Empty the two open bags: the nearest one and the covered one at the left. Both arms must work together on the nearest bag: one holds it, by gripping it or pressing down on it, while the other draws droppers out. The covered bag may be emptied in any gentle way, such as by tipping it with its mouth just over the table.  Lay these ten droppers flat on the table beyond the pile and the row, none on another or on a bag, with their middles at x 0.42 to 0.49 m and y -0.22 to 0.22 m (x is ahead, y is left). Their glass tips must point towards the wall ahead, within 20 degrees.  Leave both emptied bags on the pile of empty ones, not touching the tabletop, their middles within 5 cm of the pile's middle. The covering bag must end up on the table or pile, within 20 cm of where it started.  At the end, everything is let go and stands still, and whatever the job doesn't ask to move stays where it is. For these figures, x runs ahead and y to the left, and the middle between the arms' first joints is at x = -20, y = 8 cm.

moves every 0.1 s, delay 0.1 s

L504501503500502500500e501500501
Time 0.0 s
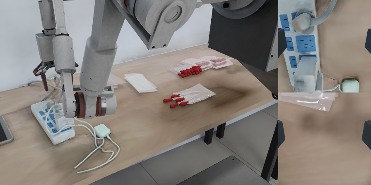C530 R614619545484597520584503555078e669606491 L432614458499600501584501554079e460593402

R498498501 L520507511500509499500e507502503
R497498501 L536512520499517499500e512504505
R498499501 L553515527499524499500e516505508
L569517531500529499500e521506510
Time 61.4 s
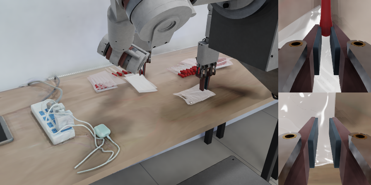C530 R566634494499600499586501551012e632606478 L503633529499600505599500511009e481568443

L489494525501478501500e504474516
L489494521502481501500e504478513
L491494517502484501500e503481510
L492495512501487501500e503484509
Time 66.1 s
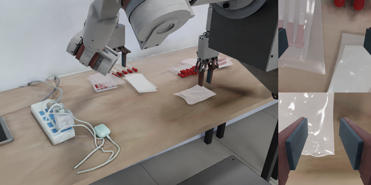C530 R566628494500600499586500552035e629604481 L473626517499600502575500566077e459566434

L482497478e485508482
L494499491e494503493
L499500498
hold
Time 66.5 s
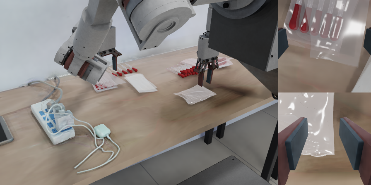C530 R566628494500600499586500552035e628604481 L467625509499600500574501568077e453570427

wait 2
R484501491e489497495
R450502471499500500500e463489482
R428499454e447481471
R443496459500499500500e457482475
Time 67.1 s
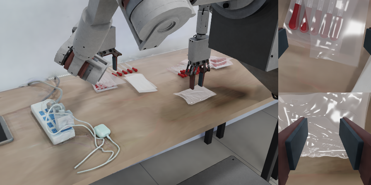C530 R553629487501600498586500550035e621602477 L467625509499600500574501568077e453570427

R476497480e482492489
R495499496
hold
hold
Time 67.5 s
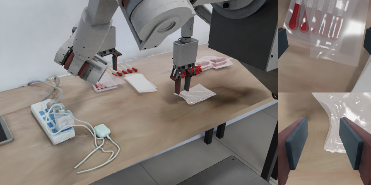C530 R541628479500600499586501552035e611598472 L467625509499600500574501568077e453570427

hold
R501502499 L499506502500499500500
R501504499 L499511504500498500500
R501505500 L499513504
R501505500e505501514 L499513505500498500500
R501505499e505501517 L499512504
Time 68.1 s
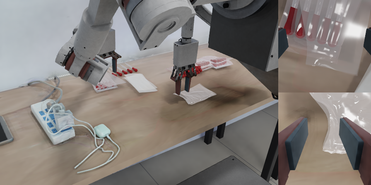C530 R542629478500600499586501551035e612598472 L466629510499600501572500569077e454571427

R501507502 L500512502
R501510500 L500511500
R501507499 L500507499
R501504500e504500511 L500504500
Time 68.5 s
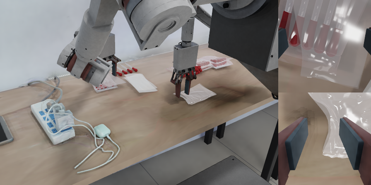C530 R542632479500600499586500551035e614599476 L466634511499600501571500571077e455572427

R500504500e504500514 L500503500
R501503502501499500465 L500502500500500500483
R501501501501499500465 L500501500500500500483
R500500501500500500477 L501500500500500500487
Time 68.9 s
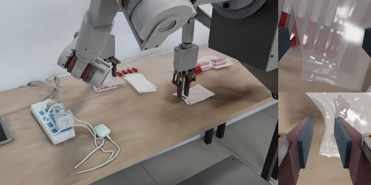C530 R542633479500600499586501551016e615599479 L466635511499600501571500571071e455572427

R500500500500500500494 L500500500500500500491
R500500500500500500494 L500500500500500500492
R500501500500500500494 L500500500500500500493
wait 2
R501495500 L500497500
R501490500 L500494500
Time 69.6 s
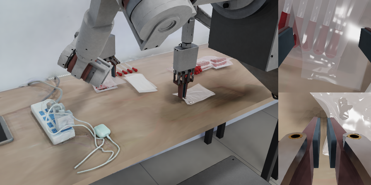C530 R542633478499600499586501551007e615599479 L466634511499600501571500571067e455572427

R499491500501500498494 L500495500
R498493500502500497494e490492512 L500497500
R499494500502500497494e492492514 L500497500
R500494501502499498494 L500497500
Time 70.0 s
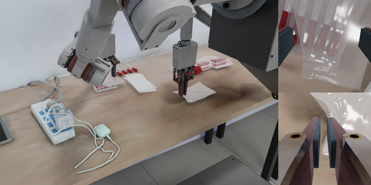C530 R542630478503600501586497551007e612597481 L466634511499600500571500571067e455572427

R499495501501500498494 L500498500
R499496500501500498494 L500498500
R499496500
R500492500503500496494e488489511 L500494501
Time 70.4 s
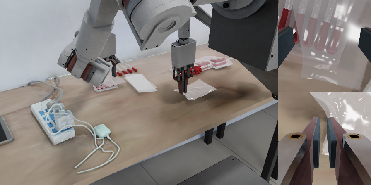C530 R542628478506600502586494551007e609594483 L466633511499600500571500570067e455572427

R500488500504500493494e481483513 L501489500
R498489501504499495494 L500490501500500500504
R498495500 L500496501
L500499500500500500490
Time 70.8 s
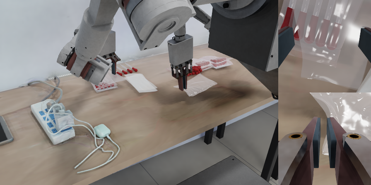C530 R542624478513599507585485551007e604590486 L466630511499600500571501570067e455571428

hold
L500500500500500500504
L502500497e500503497
L507502487e499509491
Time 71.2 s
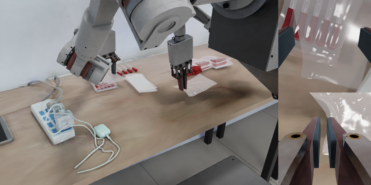C530 R542624478513599507585485551007e603590486 L467630510499600500571501570066e455571427

L512504475e498517482
L516505464e497523474
L519505456e498525469
L519504451e498526467
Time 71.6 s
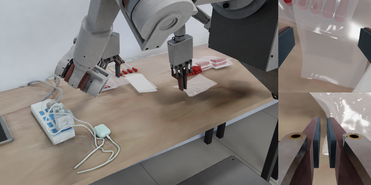C530 R542624478513599507585485551007e603590486 L472630499500600501571500571066e454578419

L519502451e499523467
L517501455e500519470
L514500464e500515476
L508500478e500509485
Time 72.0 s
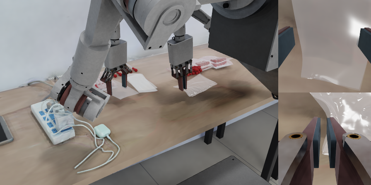C530 R542624478513599507585485551007e603590486 L480630480500600501571500570066e453587407

L503500492e500503494
hold
hold
hold
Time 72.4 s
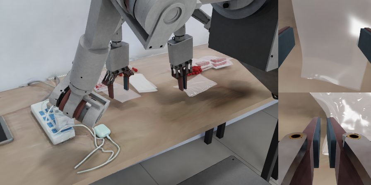C530 R542624478513599507585485551007e603590486 L481630476500600501571500570066e453589404

hold
R499500501e500500501
R496500502499496500494e499499502
R493500503499491501494e498497504
R490500505500488501494e497495507
R487500507500484500494e496493509
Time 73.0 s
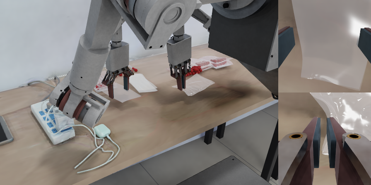C530 R540624479512599507580486559007e603589487 L481630476500600501571500570066e453589404

R485500508499481501494e495492510
R483500508499479501494e495492512
R481500510500477500495e494489513
R480499511500476501495e493489513
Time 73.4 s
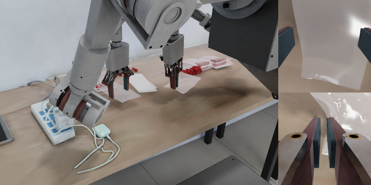C530 R533624482508599509558488581007e600585492 L481630476500600501571500570066e453589404

R480498512500475501495e494488514
R479499512500474500495e493487514
R479498512500474500495e493486514
R480497513501475500495e494486514
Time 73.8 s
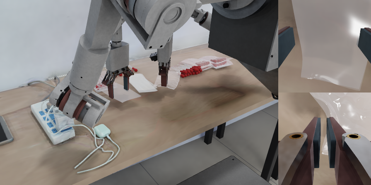C530 R524624487503599510521489597007e598580498 L481630476500600501571500570066e453589404

R480497514501476500495e494486513
R481497513501476500495e495487512
R483496512502478501495e496487512
R484496511502481501495e496488511
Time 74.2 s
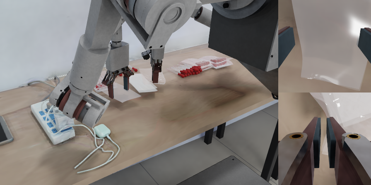C530 R515623492498599512483488598007e595574503 L481630476500600501571500570066e453589404

R486497511501483500495e495489509
R488497510501485500495e496490507
R490497508501489500495e497491506
R493497506501492500495e497493504
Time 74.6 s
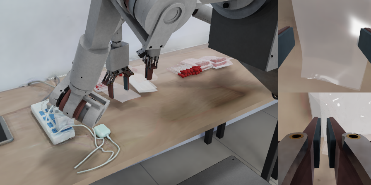C530 R510621496494599512459487590006e594570507 L481630476500600501571500570066e453589404

R496498504501495500495e498496502
Re499498501
hold
hold
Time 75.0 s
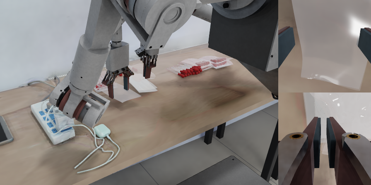C530 R508621497493599512453486587006e593569508 L481630476500600501571500570066e453589404

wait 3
R500505500499500499495 L500506500
R500511500 L500512500
R500512500498500499495 L500514499
R500512500497500499495e501510489 L500514499
R500511500498500499495e501510487 L500514499
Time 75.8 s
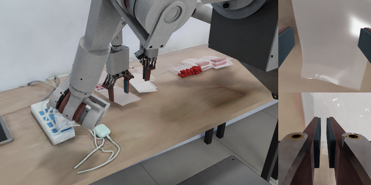C530 R508625498494599511453488587006e593570507 L481634476500600501571500571066e454590402

R501510497497501499495 L500511499
R501508499 L499507499
R500506500 L499505500e506505497
R500503500500500500514 L500503500500500500514e506505498
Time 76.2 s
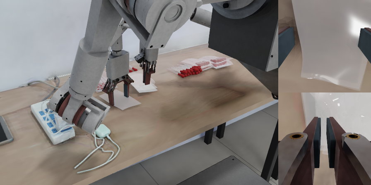C530 R508629498495600508453491588006e594572504 L481638475499600501571500570066e454591400

R500501500500500500513 L502501500500500500512
R500500499500499500510 L500501500500500500509
R500500499
R500500500
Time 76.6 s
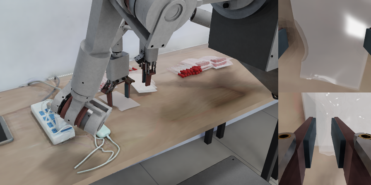C530 R508629498495600508453491588017e594573504 L481639475499600501571500570077e455592400

hold
hold
R501497500 L500494500
R501492500 L500488500
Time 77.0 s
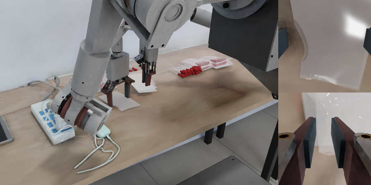C530 R508629498495600508453491588017e594573504 L481639475499600500571501570077e455592400

R499490500e496499495 L500486500
R499489500500500500540e496499494 L501486501500500500460
R499486499500500500540 L500486501500500500460
R499486500500500500540 L500486501501500500466
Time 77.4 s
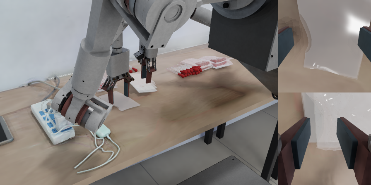C530 R508625498495600508453491588039e593572503 L481635474499600499571501570058e455591402

R499487500500500500530 L500488501501500500486
R500493500500500500518 L500494501
R500498500500500500507
hold
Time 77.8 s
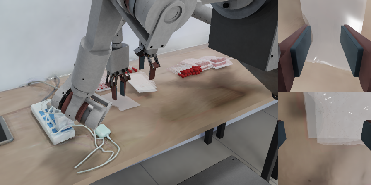C530 R508621498496600508452491587077e592571504 L481631474499600500571501570033e455590403

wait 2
R499499501499502501500e502502500
R499495503496507504500e506505502
R499490508492514507500e511510504
R500486516489521509500e516514505
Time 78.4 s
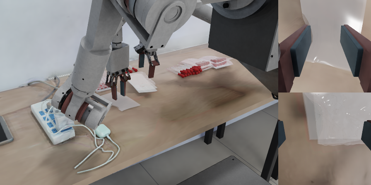C530 R507619498492600504459493591077e594572504 L481631475499600500571501570033e455590403

R503482525486526511500e521517506
R507480537484531513500e527520507
R514479550483536513500e530522507
R523478561483539513500e533522506
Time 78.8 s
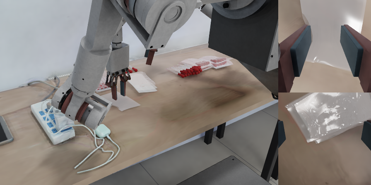C530 R509610511473596490501510599077e603579507 L481631475499600500571501570033e455590403

R533479571483541512500e535521506
R543482576484541512500e536520505
R552486577486540511500e537519503
R558490573487537509500e534516503
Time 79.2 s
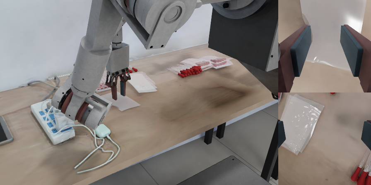C530 R524601541450586492553538576077e618587509 L481631475499600500571501570033e455590403

R559492565489533508500e531513502
R554494554492528506500e526510501
R543496540494521505500e520507501
R526498522497512503500e512504500
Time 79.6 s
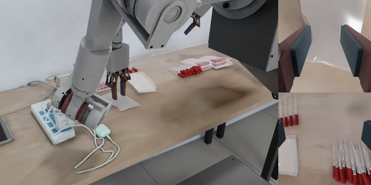C530 R547597567440580505575554538077e629592510 L481631475499600500571501570033e455590403

R511500508499504501500e505502500
R503500502
R501500501
R501501501
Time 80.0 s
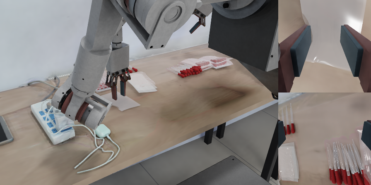C530 R552597570439579508576556532077e632593510 L481631475499600500571501570033e455590403

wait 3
Le500500501
L500500501500503500500e500499502
L500500502500506500500e499498503
L499500504500508500500e497496504
L498500506499511500500e496495505
L498499507499514500500e496494506
